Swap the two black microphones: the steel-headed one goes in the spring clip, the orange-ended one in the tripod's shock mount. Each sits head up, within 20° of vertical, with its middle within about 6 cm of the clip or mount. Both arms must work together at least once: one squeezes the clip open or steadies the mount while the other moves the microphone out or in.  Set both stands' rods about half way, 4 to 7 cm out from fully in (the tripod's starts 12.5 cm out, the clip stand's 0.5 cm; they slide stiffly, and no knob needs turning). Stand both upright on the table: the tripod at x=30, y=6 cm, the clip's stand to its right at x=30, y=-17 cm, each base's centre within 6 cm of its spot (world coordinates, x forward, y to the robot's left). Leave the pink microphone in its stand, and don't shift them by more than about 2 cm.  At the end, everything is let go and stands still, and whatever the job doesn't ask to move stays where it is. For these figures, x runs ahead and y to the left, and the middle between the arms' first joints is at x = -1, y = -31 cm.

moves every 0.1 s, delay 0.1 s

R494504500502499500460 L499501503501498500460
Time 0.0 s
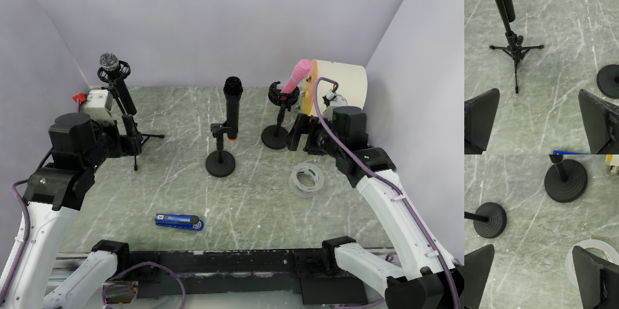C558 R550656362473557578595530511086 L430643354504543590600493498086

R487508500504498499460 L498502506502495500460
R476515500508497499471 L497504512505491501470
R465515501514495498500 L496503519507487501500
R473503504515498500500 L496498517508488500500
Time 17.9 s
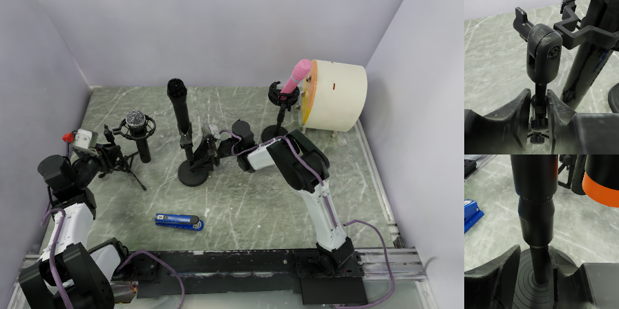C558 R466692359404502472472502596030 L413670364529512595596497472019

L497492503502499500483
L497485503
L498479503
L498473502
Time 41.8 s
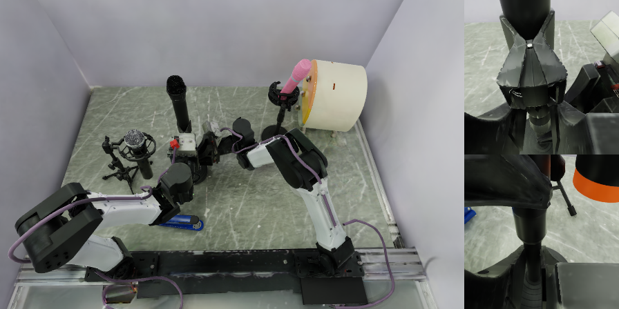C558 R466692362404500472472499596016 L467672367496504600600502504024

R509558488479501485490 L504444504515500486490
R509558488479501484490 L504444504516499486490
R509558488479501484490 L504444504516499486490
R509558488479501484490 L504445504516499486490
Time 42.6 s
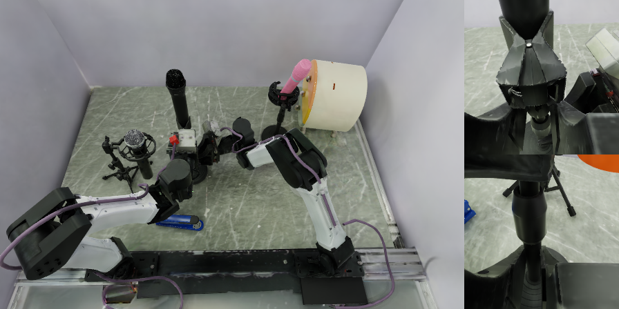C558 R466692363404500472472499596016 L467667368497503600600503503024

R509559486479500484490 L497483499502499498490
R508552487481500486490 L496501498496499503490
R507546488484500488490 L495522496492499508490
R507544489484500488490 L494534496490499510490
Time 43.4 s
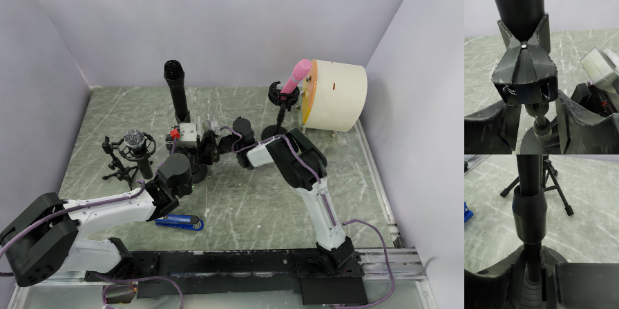C558 R466692363404500474474499596016 L467662368496502600600507504038

R501504496 L495530458495499504500
R501505496 L495530453496499503500
R501505496 L493542466493499506500
R501505496 L492545480490500509500
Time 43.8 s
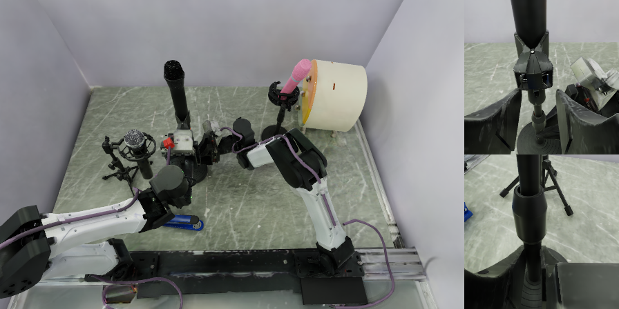C558 R466692363403500474474499597016 L468648356496492600600493503038

R501505496 L493552491486502515500
R501505496 L498548493484506518500
R501505496 L503540494483509518500
R501505496 L509540495483512519500
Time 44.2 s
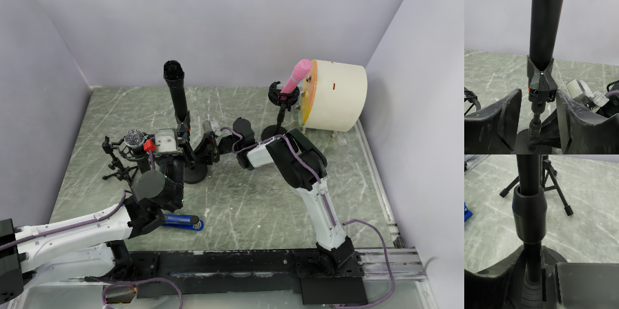C558 R466692363403500474474499597016 L464636353495487599599484502038

R501505496 L514544498481514520538
R501505496 L518551502479515522538
R501505496 L521556505478514524526
R501505496 L524570507477512524500
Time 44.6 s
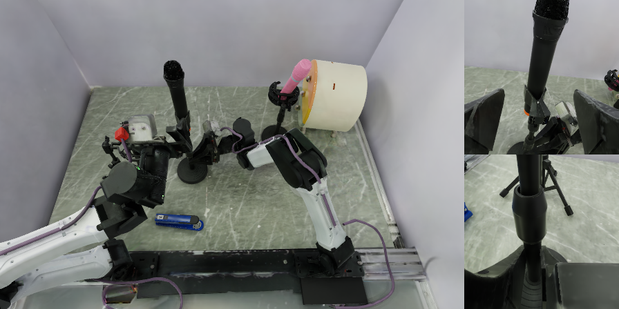C558 R466692363403500474474499597016 L461619350503482598598479493076

R501505496 L527586508477510525500
R501505496 L528598511476507525500
R501505496 L527600511477506525500
R501505496 L525597511477505523500
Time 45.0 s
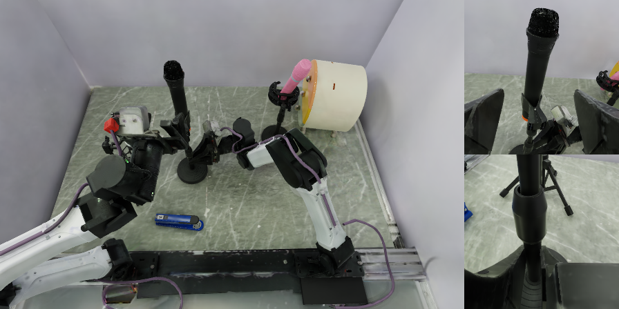C558 R466692363403500474474499597016 L462617350508483598598482489076

R501505496 L524595511478504522500
R501505496 L521592510479504521500
R501505496 L516584508481502520500
R501505496 L507553507484504517500
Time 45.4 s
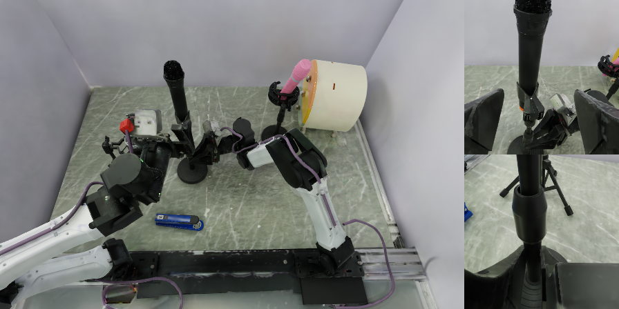C558 R466692363403500474474499597016 L467629352513494599599490487076

R501505496 L498516506488506512500
R501505496 L492486506491507507500
R501505496 L491466507494509504500
R501505496 L492463506493511505500
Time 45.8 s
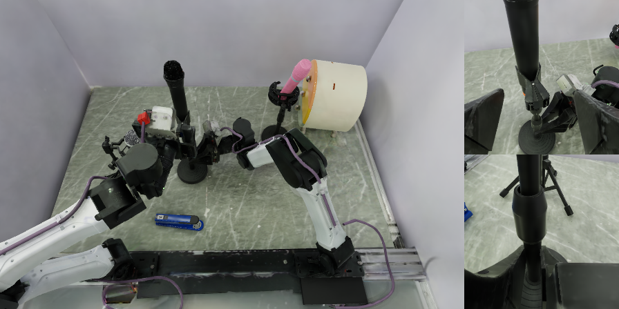C558 R466692363403500474474499597016 L466628355517502598598495483076

R501505496 L493472506492511507500
R501505496 L496479506491512508500
R501505496 L499486505490512509500
R501505496 L500491503491511509500
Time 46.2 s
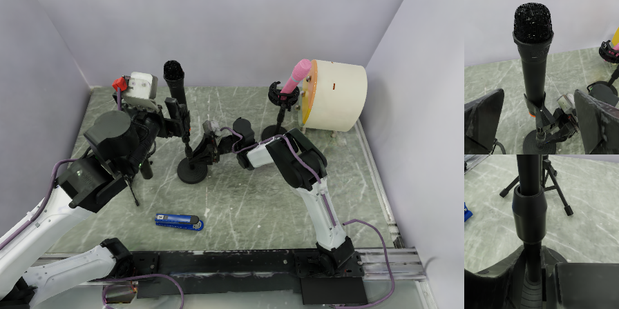C558 R466692363403500474474499597016 L462614359525505597597495475076

R501505496 L500493501492509508500
R501505496 L500496499493508507500
R501505496 L498498500494506507500
R501505496 L498498500495505506500
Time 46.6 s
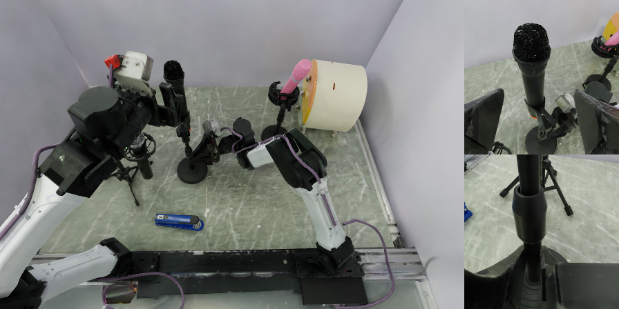C558 R466692363403500474474499597016 L462610361532510594595496468076

R501505496 L497499500496504506500
R501505496 L497498500497503505500
R501505496 L496497500497502505500
R501505496 L496495501498502505500
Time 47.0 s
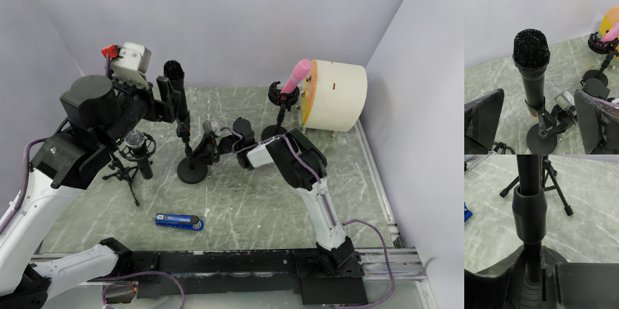C558 R466692363403500474474499597016 L462608361536513592593496464076

R501505496 L496496501498501505500
R501505496 L497500500499501505500
R501505496 L497503499499500504500
R501505496 L497504499499500504500
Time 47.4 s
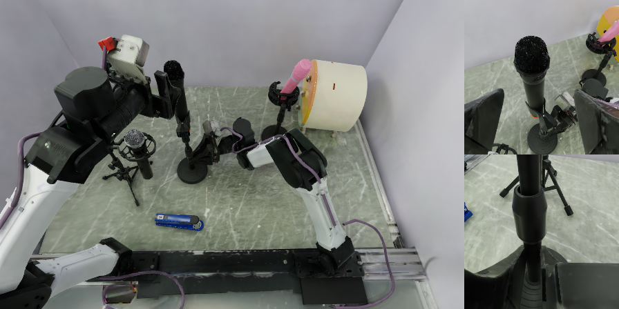C558 R466692363403500474474499597016 L462606362538514592593496462076

R501505496 L496503500499499504500
R501505496 L496503500499499504500
R501505496 L496502500499499503500
R501505496 L497500500
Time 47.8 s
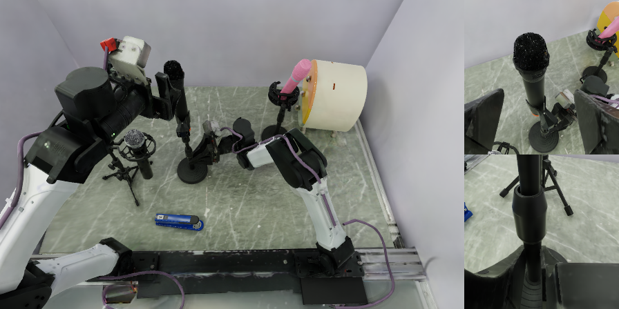C558 R466692363403500474474499597016 L462607361538516591593498462076

R501505496 L497500500
R501505496
R501505496
R501504496
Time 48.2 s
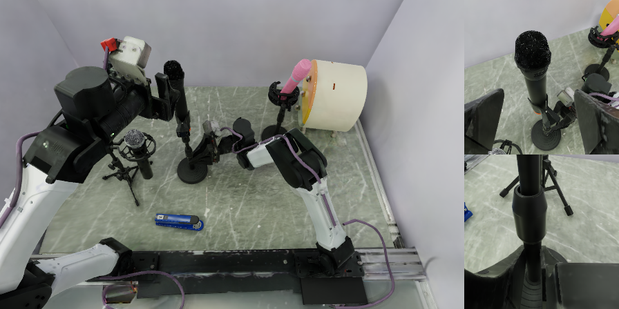C558 R466692363403500474474499597016 L461607361537517591593499462076

R501505496
R501505496
R501505496 L503490508504500498500
R501505496 L507481515509501496500
R501505496 L510485527509501496500
R501505496 L512490535508501496500
R501505496 L513503538504501498500
R501505496 L513514537500501500500
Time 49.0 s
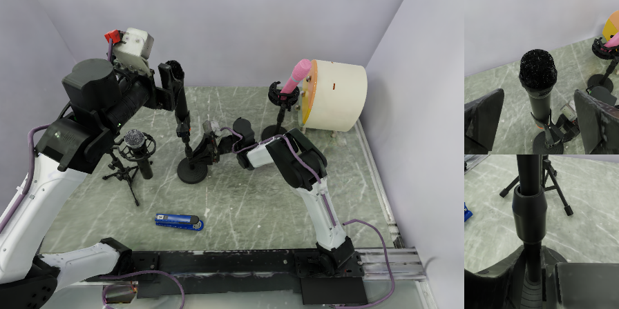C558 R466692363403500474474499597016 L463607371535513593593499464076

R501505496 L511511525
R501505496 L509510518499502500500
R501505496 L507509514499502500500
R501505496 L506504510
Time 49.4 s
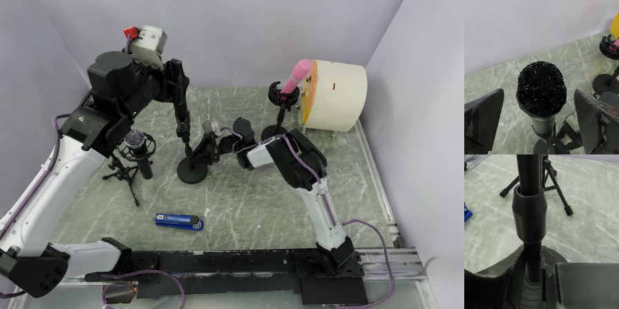C558 R466692363403500474474499597016 L465613378535517592594499465076

R501505496 L505502507
R501505496 L505496503502502499500
R501505496 L504492500503502498500
R502509495498499497490 L504492500503502498460
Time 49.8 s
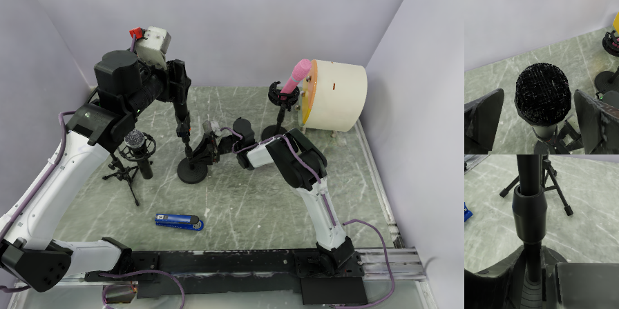C558 R466692363403500474474499597016 L465615379534520592594500465076

R502514494496499496490 L504492500503502498460
R503518493494499495490 L503486500505502498460
R504521493493499495490 L500480501506500498460
R503521493493499495490 L500465501508500496460
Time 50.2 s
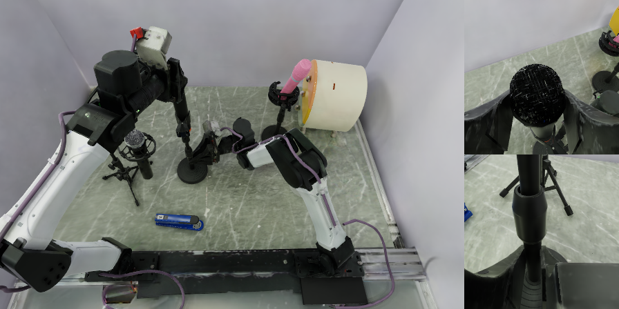C558 R466692363403500474474499597016 L466615379536519591593499463050

R503521493494499495490 L500451501511500495460
R504521493494499495490 L500437500513500494490
R504521493493499495490 L499422499515500493490
R503521493494499495490 L499423499517500492490
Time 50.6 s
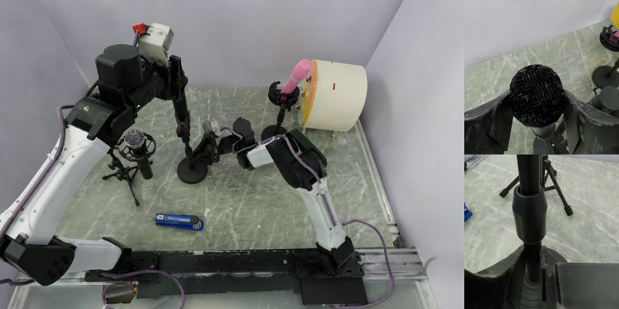C558 R466692363403500474474499597016 L466615379536527589593500463050

R503521493494499495490 L498424499520499491490
R503521493494499495490 L498435496519499491490
R503517493495499496490 L497438496515499493490
R502513494496499497490 L496427496514499493490
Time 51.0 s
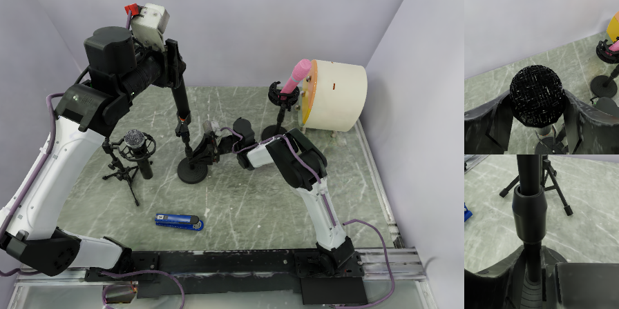C558 R466692363403500474474499597016 L466604380536519591593500463050

R502512494497499497490 L495426495513499494490
R501508496498499498490 L484438494509497495490
R501505496499499499490 L474465494501494498490
R501504497 L476489500496494501490
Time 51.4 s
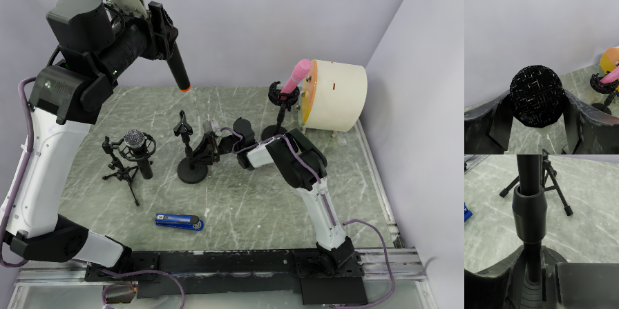C558 R466692363403500474474499597016 L462579379534502594594499466050

R501504496499499499528 L471501502494493501490
R501505496499499498528 L466506501494492501490
R500504496499499498526 L458501500495490501490
R502491502502501501500 L455494498498490500490
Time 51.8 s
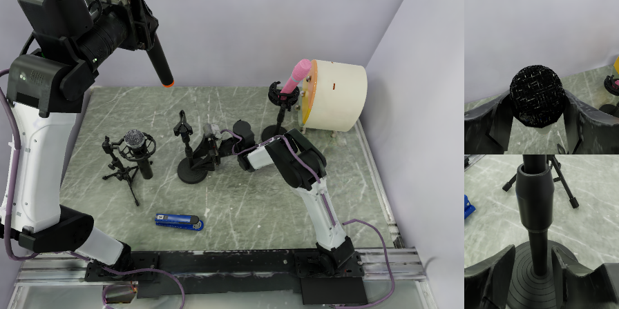C558 R467698361404503473473505596043 L451579381525507597597500475050

R505479507505502504500 L456491496499490500490
R509476508506503505500 L458494495498491500490
R513471509506507505500 L458499493497491500490
R517467509506509505500 L458502492497490500490
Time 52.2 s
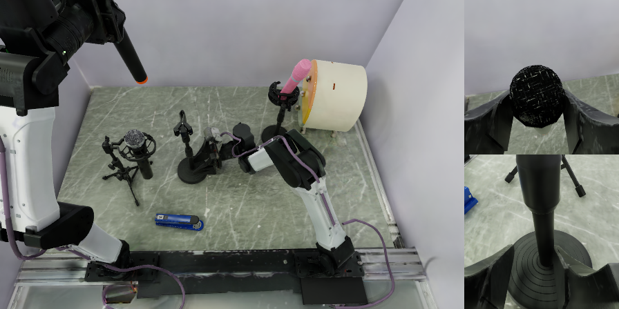C558 R469700361403504475475506597044 L435575381512507599599499488050

R519461508506511505500 L459507491496490500490
R512455507508514506500 L460506487496490500490
R506450506510517508500 L460505483497490500490
R502449505511519508500 L459504479498490500490
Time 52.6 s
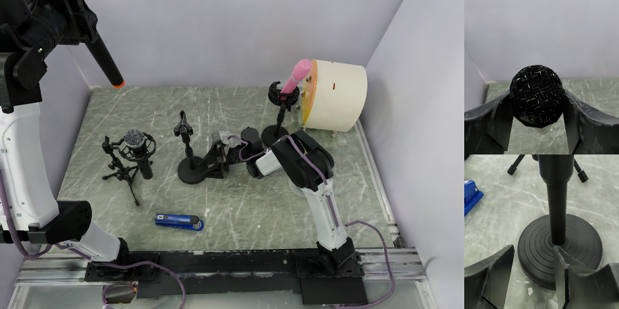C558 R476700358402506483483510598044 L420579380498513599600499502050

R499453509510516508500 L474500481500494500490
R494453504510517508500 L474500480500494500490
R490452499509518509500 L473500482499493500490
R491452493509520509500 L468504483498492499490
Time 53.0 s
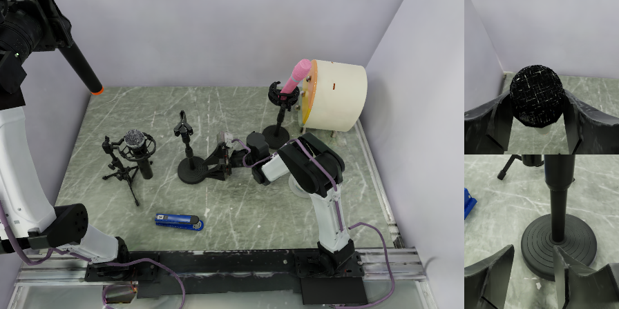C558 R477697356400508497498509600044 L409579376489514598599499511050

R490446490509524510500 L466506484497491499490
R491442491510528510500 L472505485498493500490
R492439491509531511500 L486502488499497500490
R492437493510533512500 L497500492
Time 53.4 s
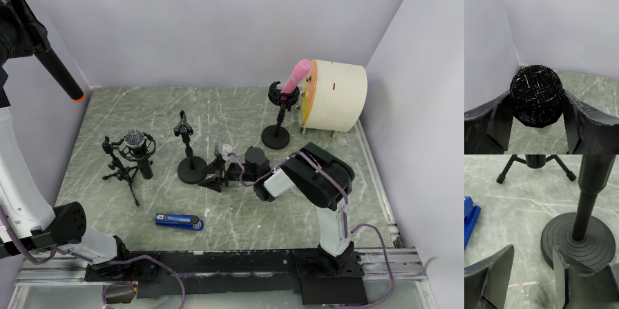C558 R475694346402511514515506599044 L397581373478517596597499523050

R488432497510533515540 L504499494
R485429500509532517540 L506498494
R480424506509527519528 L505498494
R479422509508523521500 L505498494
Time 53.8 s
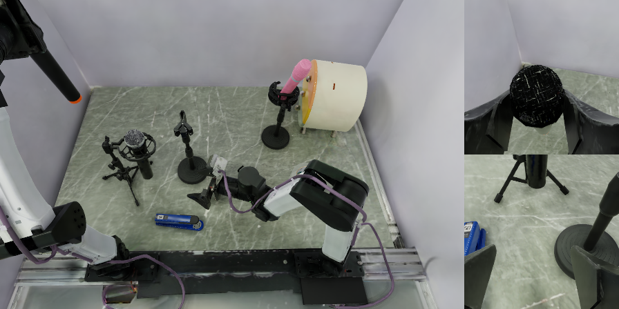C558 R469685338407507535535499594084 L397581372478517596597499522050

R477421512508519521500 L504498495
R482428514507515520500 L503498496
R479426512507513520500 L502499499
R476427511506512520500
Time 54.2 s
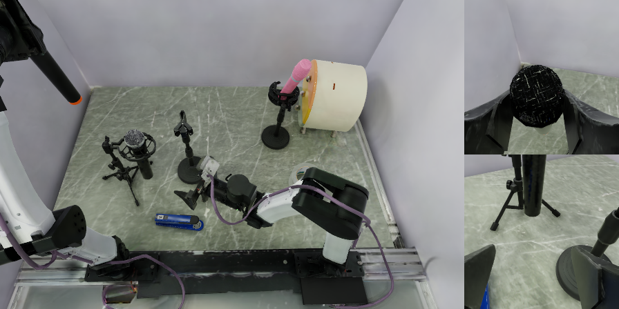C558 R464677339411500546546498589084 L398581370479516596598499522050

R479431510506510519500 L499501503
R475430507506509519500 L499500503
R476442510504510517500 L499499502
R472445512504511516500 L499500503
